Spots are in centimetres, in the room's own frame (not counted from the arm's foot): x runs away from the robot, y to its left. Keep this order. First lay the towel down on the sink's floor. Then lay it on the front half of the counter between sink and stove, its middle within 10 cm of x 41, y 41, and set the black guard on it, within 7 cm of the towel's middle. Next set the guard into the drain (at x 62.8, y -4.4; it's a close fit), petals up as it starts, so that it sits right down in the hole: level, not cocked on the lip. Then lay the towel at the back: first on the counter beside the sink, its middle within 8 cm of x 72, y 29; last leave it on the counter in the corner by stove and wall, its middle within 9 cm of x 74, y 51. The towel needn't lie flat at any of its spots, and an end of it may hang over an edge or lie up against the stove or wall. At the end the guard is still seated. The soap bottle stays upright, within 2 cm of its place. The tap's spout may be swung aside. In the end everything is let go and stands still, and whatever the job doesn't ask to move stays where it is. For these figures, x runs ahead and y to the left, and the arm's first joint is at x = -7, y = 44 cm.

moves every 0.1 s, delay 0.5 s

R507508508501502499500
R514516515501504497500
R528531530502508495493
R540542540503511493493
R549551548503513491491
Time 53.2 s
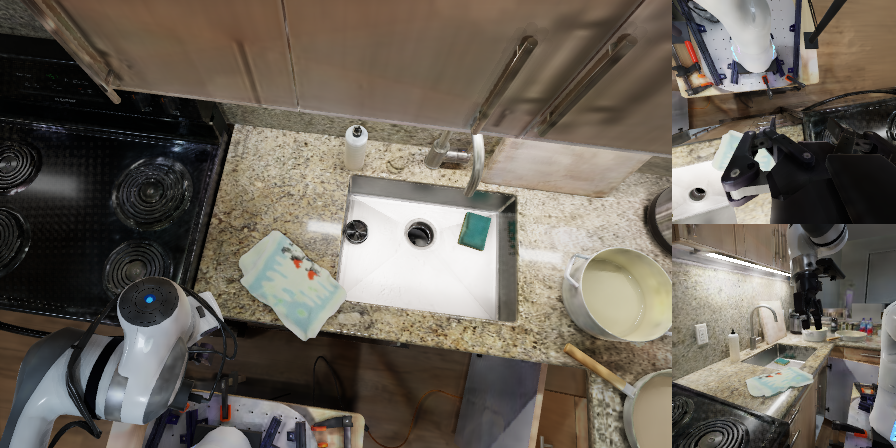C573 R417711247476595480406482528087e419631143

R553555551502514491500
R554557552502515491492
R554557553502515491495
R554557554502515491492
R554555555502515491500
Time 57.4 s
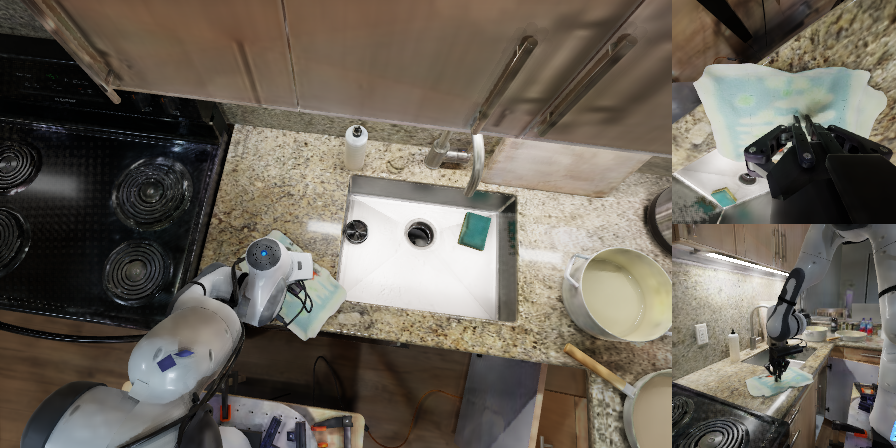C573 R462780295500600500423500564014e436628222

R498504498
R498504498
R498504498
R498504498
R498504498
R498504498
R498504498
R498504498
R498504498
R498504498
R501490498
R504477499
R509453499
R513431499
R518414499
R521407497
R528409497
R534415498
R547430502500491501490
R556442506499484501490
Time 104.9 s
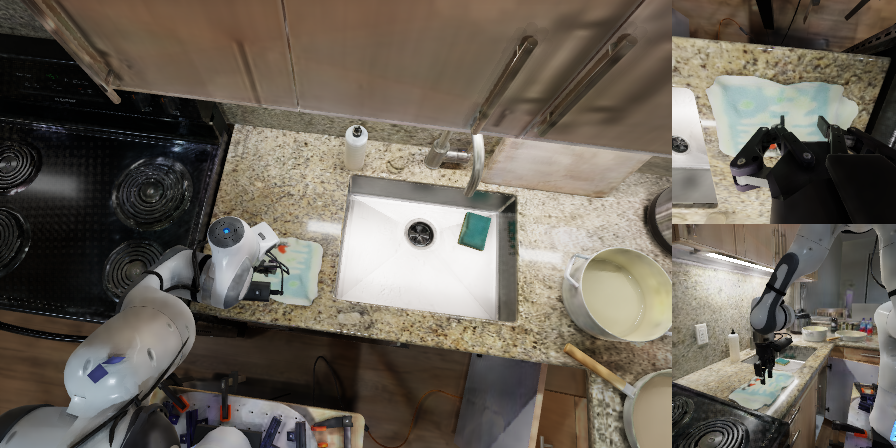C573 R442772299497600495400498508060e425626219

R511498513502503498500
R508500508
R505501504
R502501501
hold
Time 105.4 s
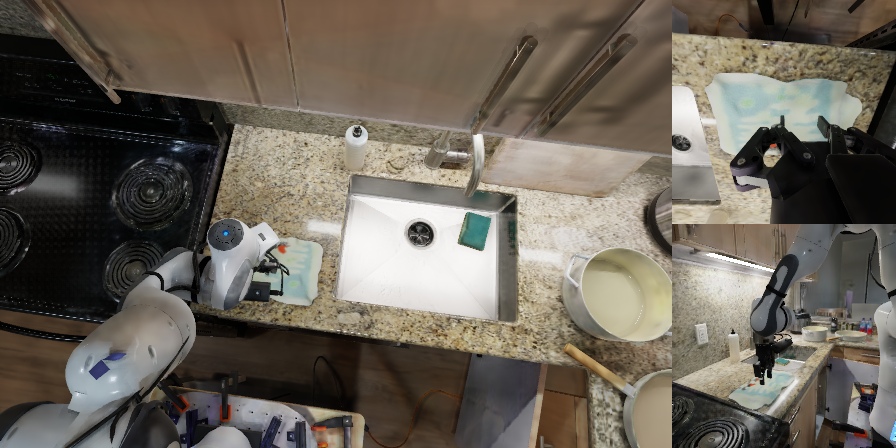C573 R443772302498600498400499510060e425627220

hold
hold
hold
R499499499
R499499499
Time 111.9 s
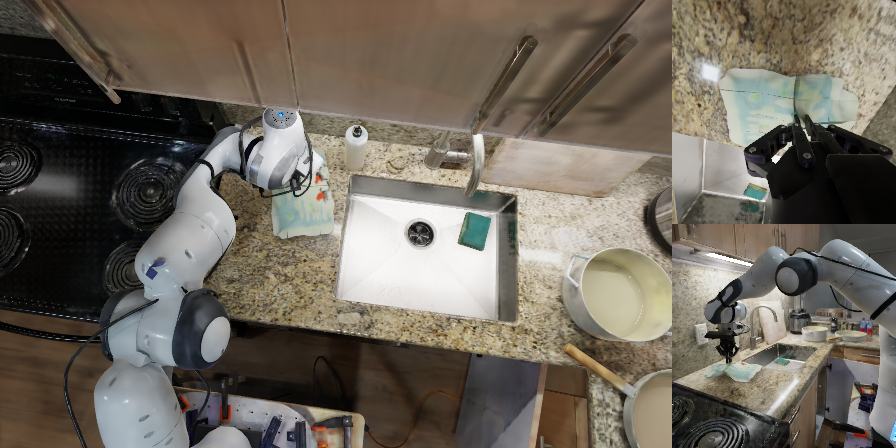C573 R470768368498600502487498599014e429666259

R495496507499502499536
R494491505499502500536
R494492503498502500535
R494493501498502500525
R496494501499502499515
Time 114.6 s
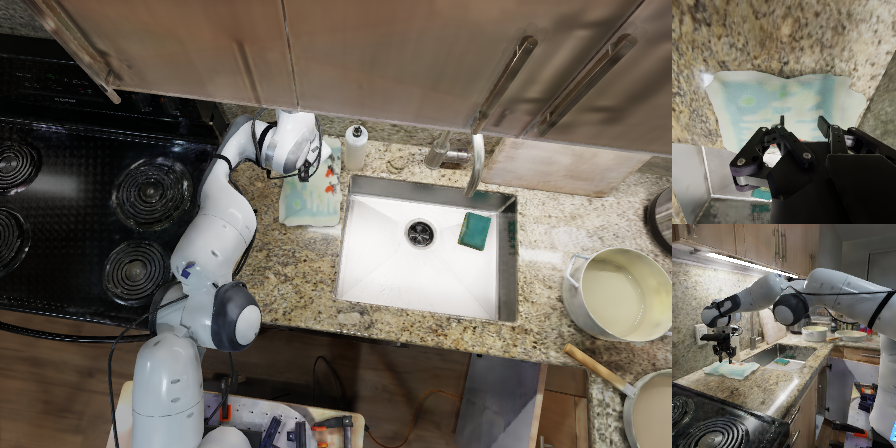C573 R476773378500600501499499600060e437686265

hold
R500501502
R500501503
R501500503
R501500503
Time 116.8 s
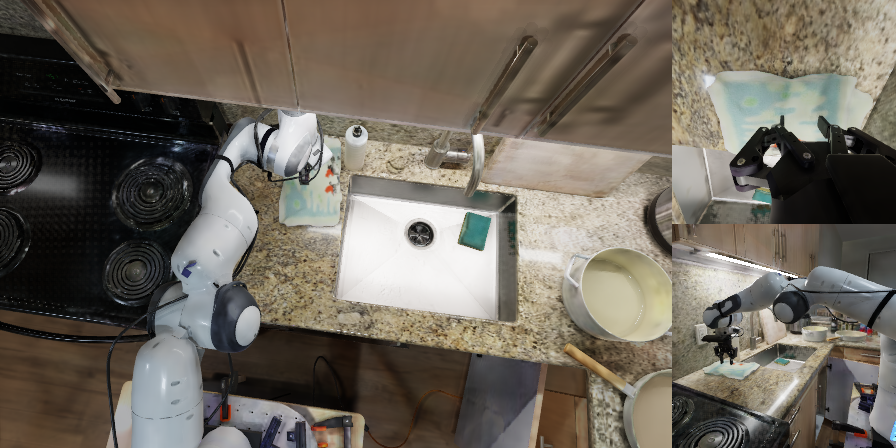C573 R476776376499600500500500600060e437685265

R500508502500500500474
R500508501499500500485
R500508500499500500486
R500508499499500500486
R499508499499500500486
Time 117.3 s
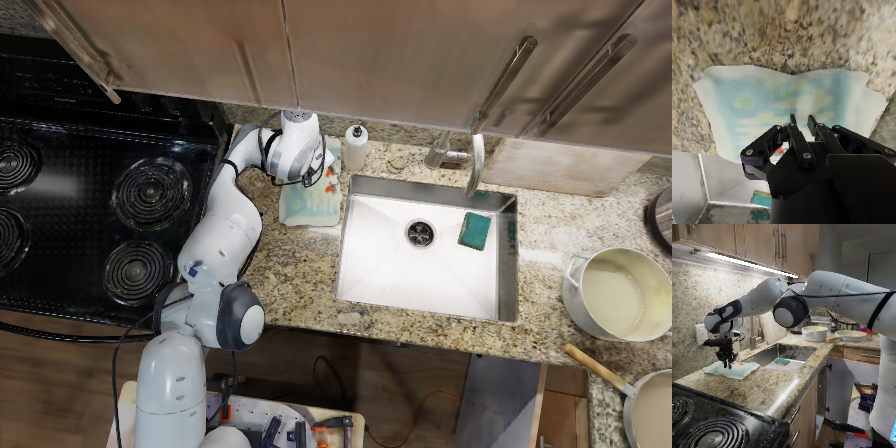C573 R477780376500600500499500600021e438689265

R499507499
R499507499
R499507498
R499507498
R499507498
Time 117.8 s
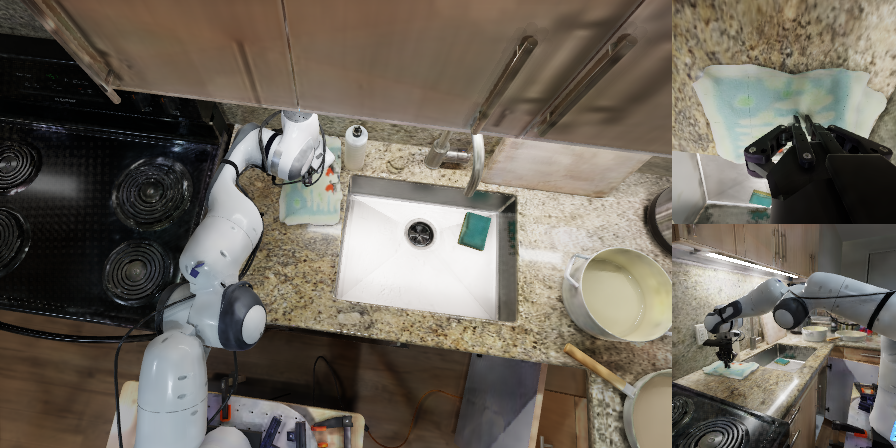C573 R478780377500600501499499600014e439690265

R499507498
R499507498
R499507498
R499507498
R499507498
R499507498
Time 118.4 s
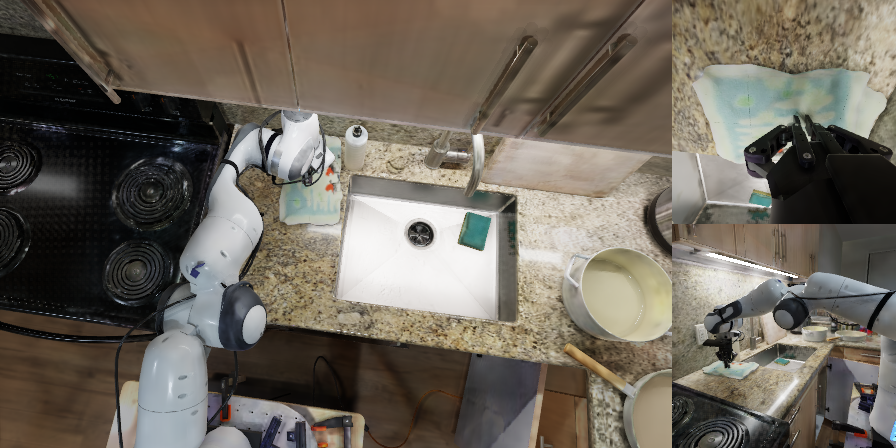C573 R478780377500600501499499600014e439690265

R499507498
R496493497
R494480497
R480462498
R467445498
R447449499
R433460497
R426481495497502499490
R425496493497503499490
R444511492497503499490
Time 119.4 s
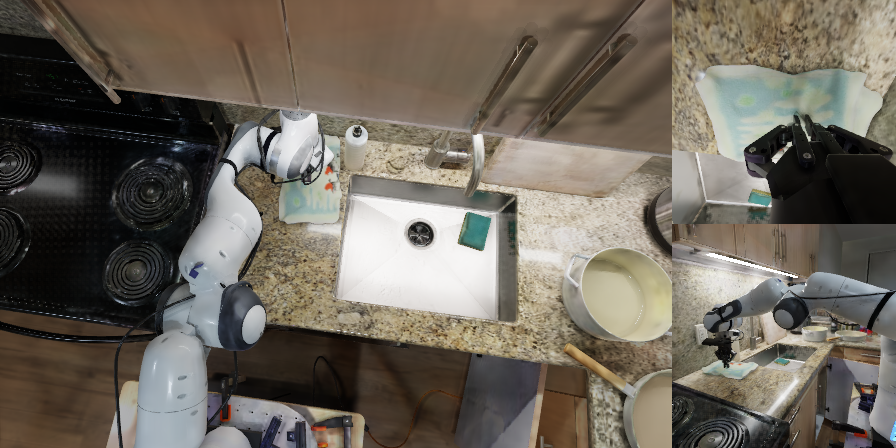C573 R476777379500600502498498600014e437689265

R463519493498504498490
R488524494499504498490
R504528496500504498490
R509520498500503499490
R507510499500503499490
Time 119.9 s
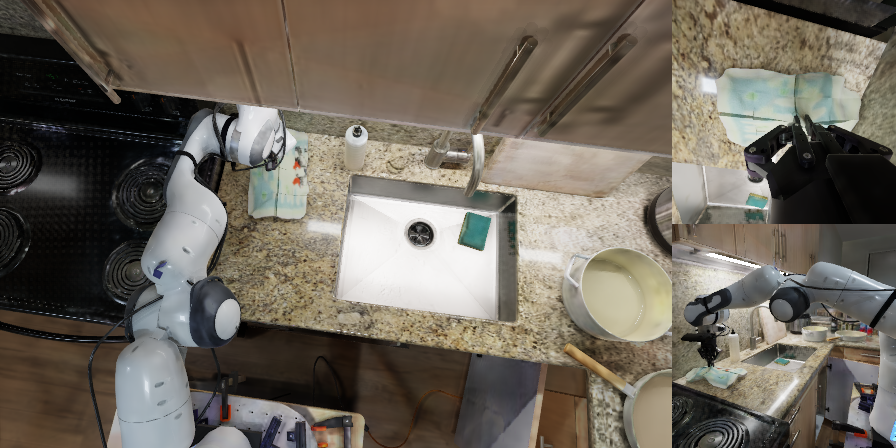C573 R450769382498600501496499600014e428683265

R503500500501503500536
R501494502501502500536
R500493503501502500535
R500494502501502500525
R500495501501502500515
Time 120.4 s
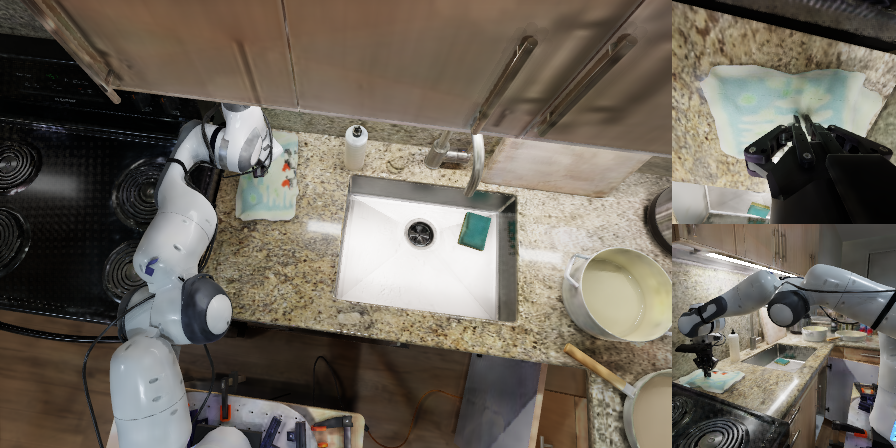C573 R444779381500600499497501600014e423686265

R500496500501502500506
R500497499
R499497498
R499498497
R499499497
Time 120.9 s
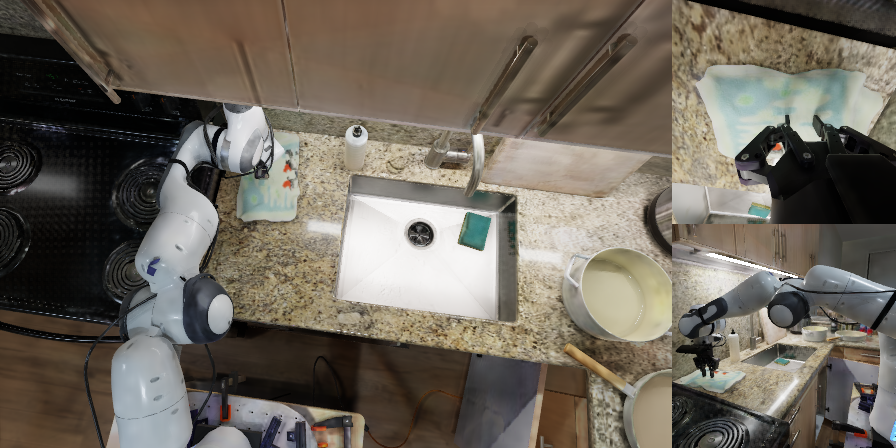C573 R445779381500600499497501600047e424686266

R499500497
R498501497
R498501498
R498500499
hold
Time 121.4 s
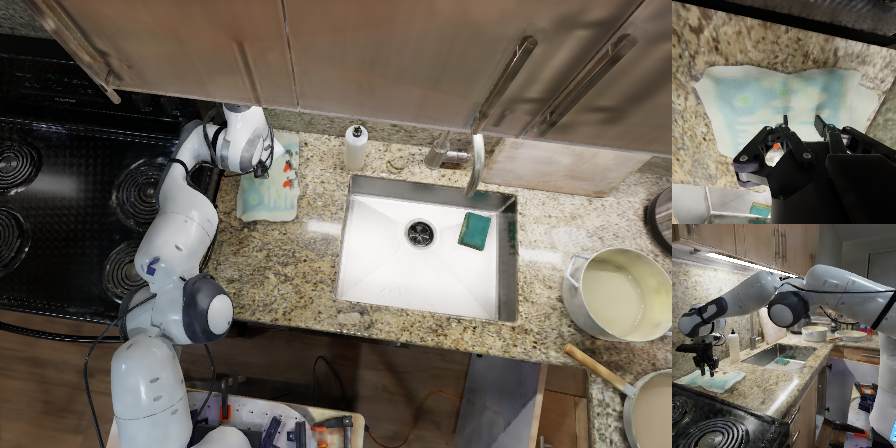C573 R445778382500600500499500600050e424686266

hold
hold
hold
hold
hold
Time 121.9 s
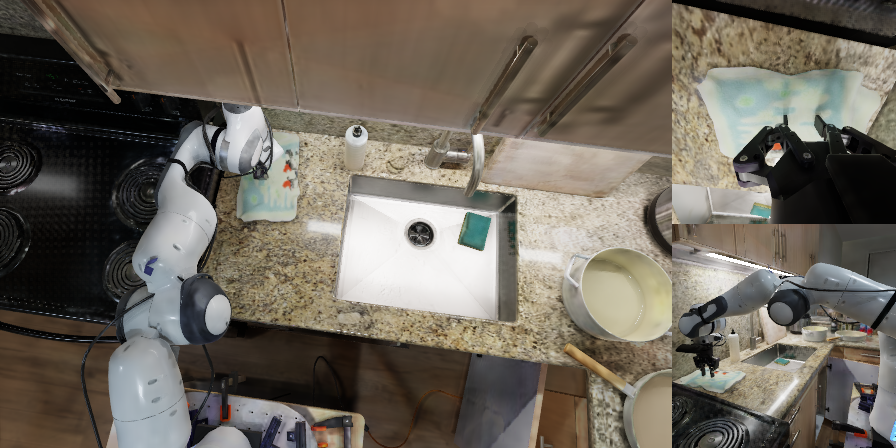C573 R444778381500600500499500600050e423685265

R500489500500500500505
R500477500500500500505
R500460491500499500508
R500447479499499500505
R500446459
R499451443497499501500
R499458431497499501500
R500463425497498501500
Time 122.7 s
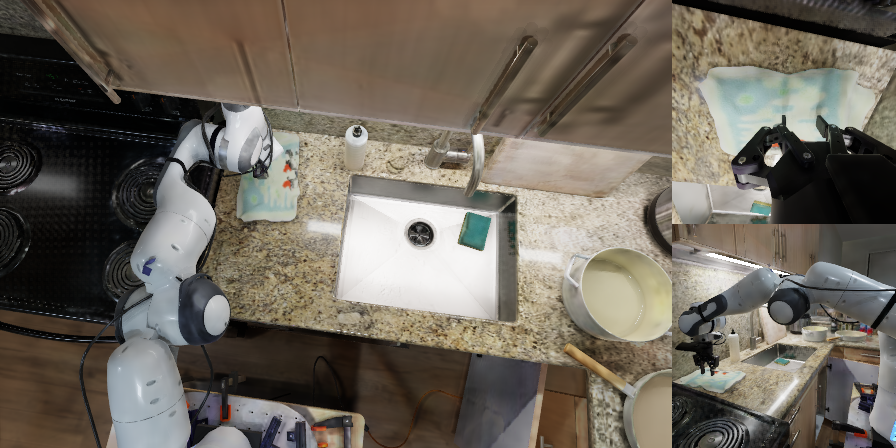C573 R445775382500600501499499600056e422682264

R499470430498498500500
R498475438499497500500
R497484456499497500500
R498491472499497499500
R500496486500497499500
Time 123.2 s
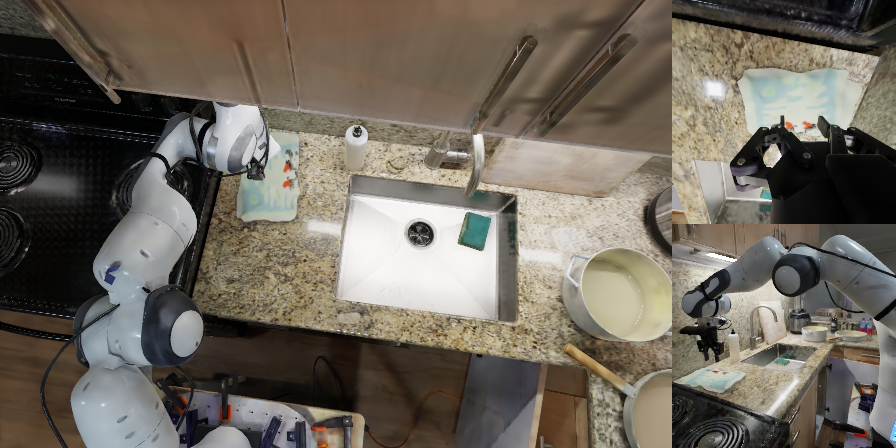C573 R446757371500600501501498600060e418662257

R502499495500497498500
R503499499500497497500
R502498501500497497500
R501497502500497498500
R500497502
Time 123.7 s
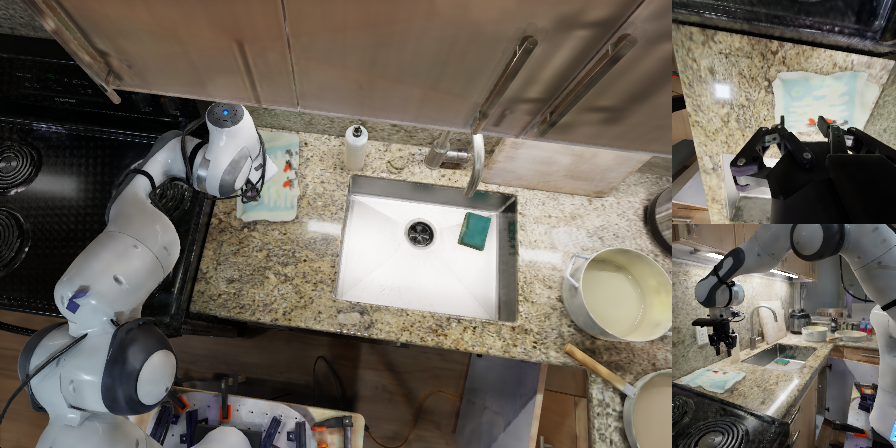C573 R445749354498600500502500600060e415645245

R501498502
R501499502
R500499502
hold
hold
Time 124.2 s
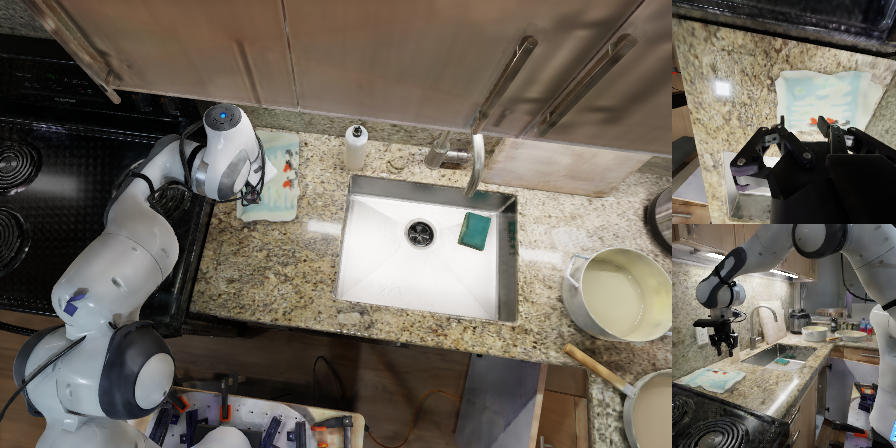C573 R445750353500600500499500600060e415644243

hold
hold
hold
hold
hold
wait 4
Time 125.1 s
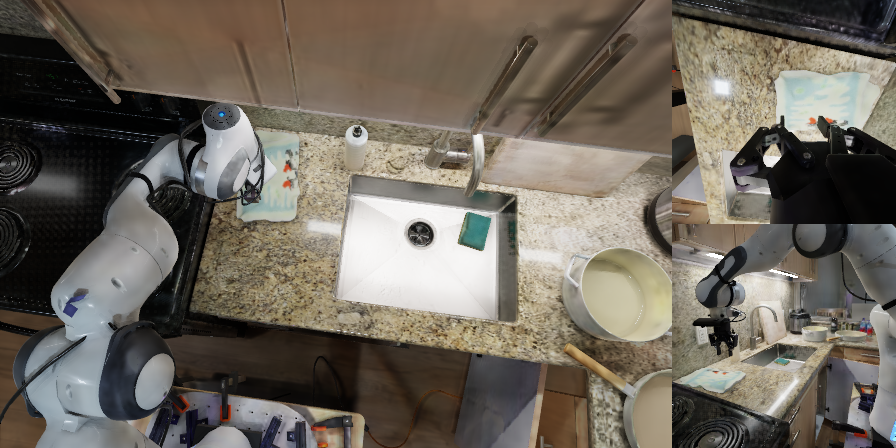C573 R445749353500600500498500600060e415644243

hold
hold
hold
hold
hold
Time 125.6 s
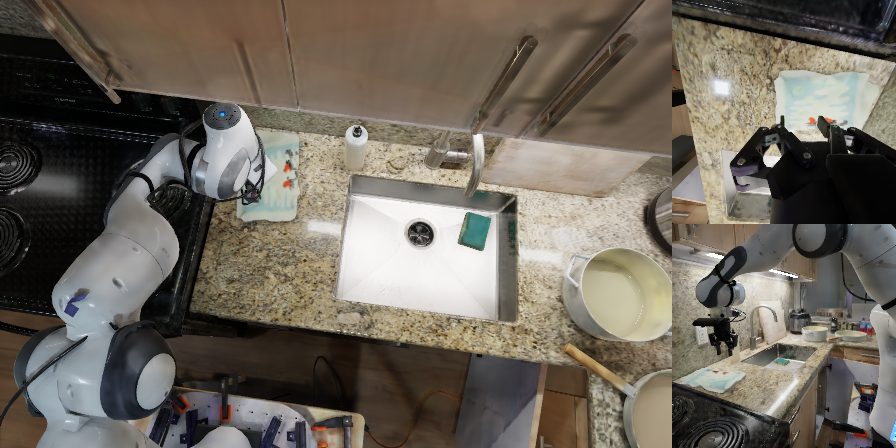C573 R446749353500600500499500600060e415644243

done
